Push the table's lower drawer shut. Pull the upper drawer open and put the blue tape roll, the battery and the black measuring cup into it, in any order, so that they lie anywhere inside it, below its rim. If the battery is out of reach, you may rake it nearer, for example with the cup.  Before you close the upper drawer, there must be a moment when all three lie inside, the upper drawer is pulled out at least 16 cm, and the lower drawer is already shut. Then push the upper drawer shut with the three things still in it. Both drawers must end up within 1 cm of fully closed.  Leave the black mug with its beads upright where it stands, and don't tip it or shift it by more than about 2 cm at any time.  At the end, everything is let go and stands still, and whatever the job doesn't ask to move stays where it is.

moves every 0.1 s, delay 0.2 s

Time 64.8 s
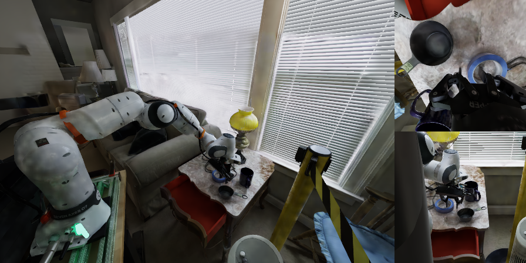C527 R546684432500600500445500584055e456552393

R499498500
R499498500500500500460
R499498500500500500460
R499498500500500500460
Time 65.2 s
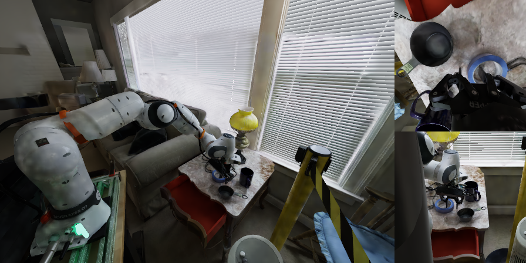C527 R546684431500600499445501584053e456552393

R499498500501500500460
R500498500501500500468
R500498500500500500477
R500499500500499500483
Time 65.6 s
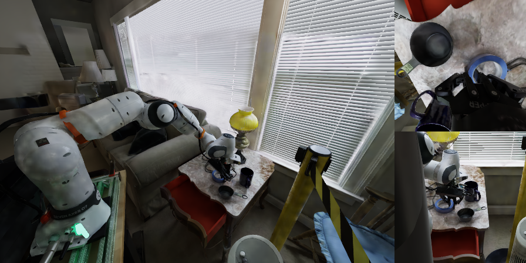C527 R546684431500600499446500584020e456552393

R500500501500499500483
R500500501500499500484
hold
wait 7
R501488500
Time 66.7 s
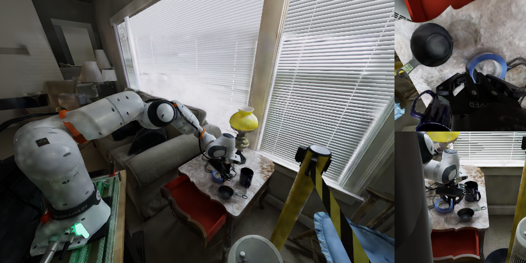C527 R546684431500600500445500584017e456551394

R501475500
R496455498
R490440496
R473448492499499501490
R457463489500498502490
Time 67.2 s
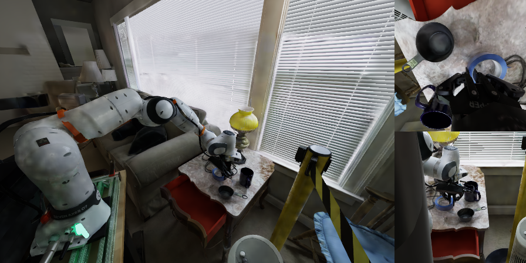C527 R547678432501600500445500583017e455546394

R446479485500497502490
R443492482
R445497482500498499490
R447498483500498498490
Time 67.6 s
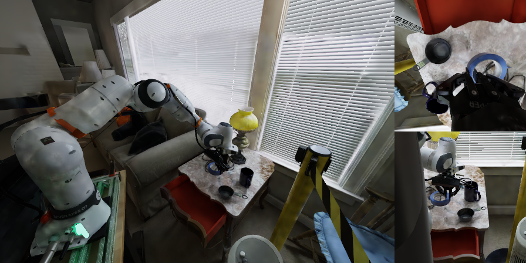C527 R537667431499600500442499582017e449532396

R462497488
R464495490502499498490
R464495490502498498490
R461495489502498498490
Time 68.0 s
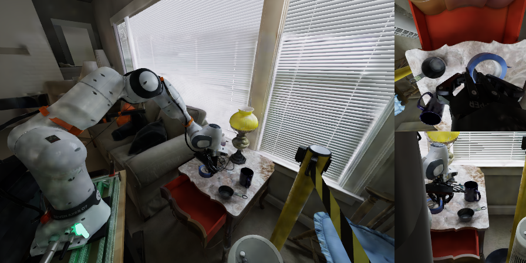C527 R522668427498600498440501580017e442523398

R471495492502499498490
R469494492502499497490
R467494492502499497490
R462495491502498497490
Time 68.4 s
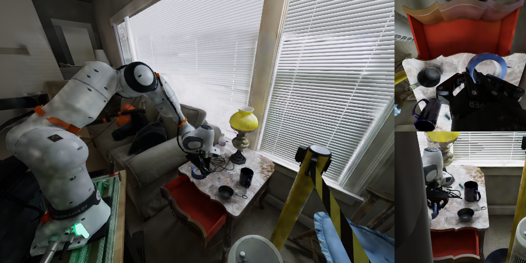C527 R510668424497600498437500578017e437517399

R472494493502499497490
R471494493502499497490
R470494492502499497490
R465495491502499497490
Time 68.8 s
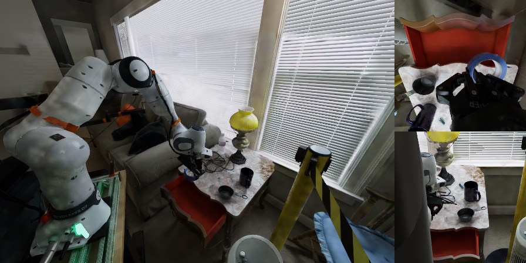C527 R498669422497600498435500576017e433513398

R475495493502500497490
R476503494502499497490
R478511495502499496490
R480516495502499496490
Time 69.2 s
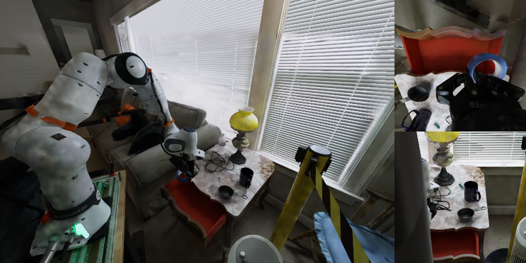C527 R486669419497600498433499574017e430509398

R488528495501500497490
R499538496501501497490
R509539498501502497490
R515547499501503497490
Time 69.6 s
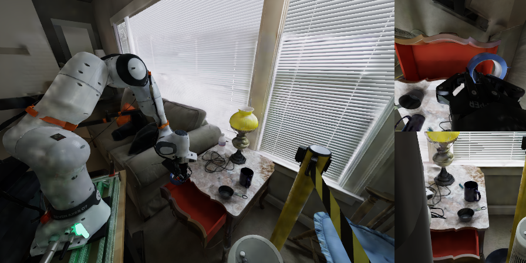C527 R476674418497600499430499572017e430510399

R518552503501503497490
R519549505502503497490
R519552505502502496490e528551506
R518551505502502496490
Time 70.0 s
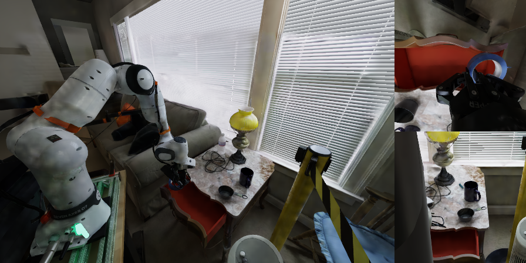C527 R475684416497600498430499572017e435518400

R517549505501503496490
R517537505501503497490
R517533505501503497490
R516529505502503496490
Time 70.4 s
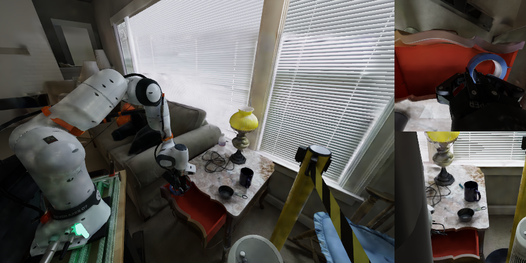C527 R475696416497600499430499571017e440528402

R516527504502503496490
R515526502502503497490
R515524501501504497490
R515522501501504497490
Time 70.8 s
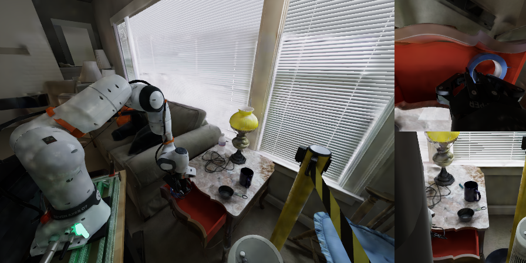C527 R476701417497600499429499571017e441534403

R514521502501503497490
R513520502501503497490
R513517501501503497490
R513516501501503497490
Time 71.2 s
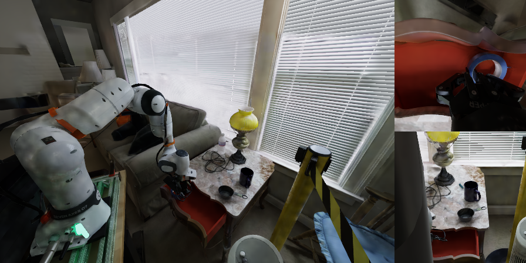C527 R476705417497600499429499571017e442538403

R513515500501503497490
R513513500501503497490
R513512500501503497490
R513510500501503497490
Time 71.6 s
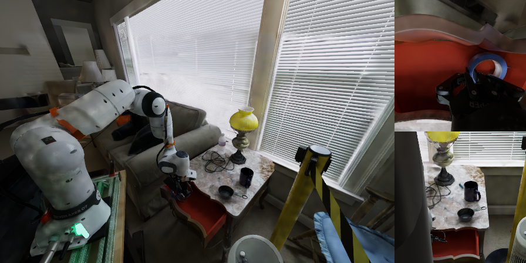C527 R476707417497600499429499571017e443540403

R513510500501503497490
R513509500501503497490
R512510500501503497490
R510509499501503497490
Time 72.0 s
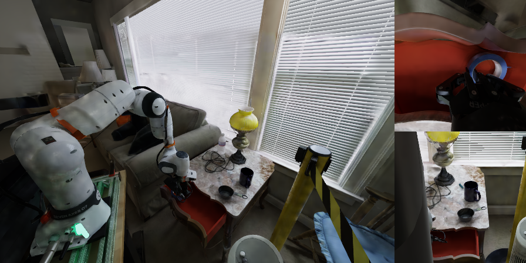C527 R477708418497600499429499571017e443541403

R507507499501502498490
R504504500
R501501501
R500499502
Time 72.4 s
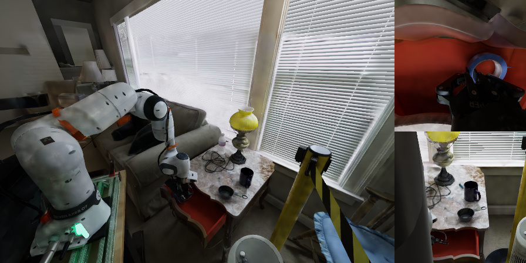C527 R479710417500600500431500573017e444543402

R499498502
R498498501
R499498499
R499498499
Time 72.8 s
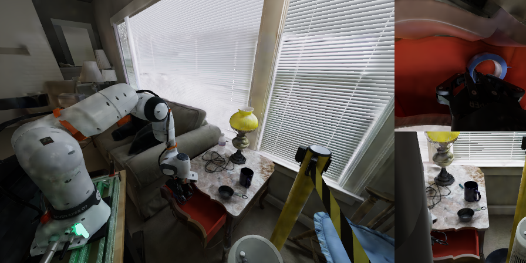C527 R480710418500600500432500573017e445544402

R499498498
R499498499
R499498499
R499498499
R499498499
R499498499
R499498499
R499498499
R499498499
R499498499
R500498499
R500498499
R501498500
hold
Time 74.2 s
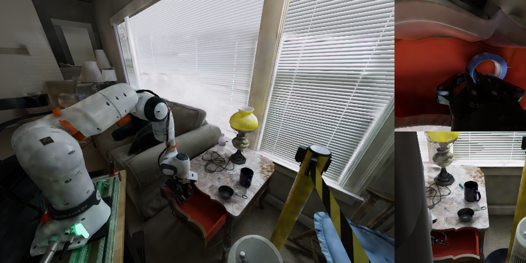C527 R479710418500600500431500573017e445544402

hold
hold
hold
hold
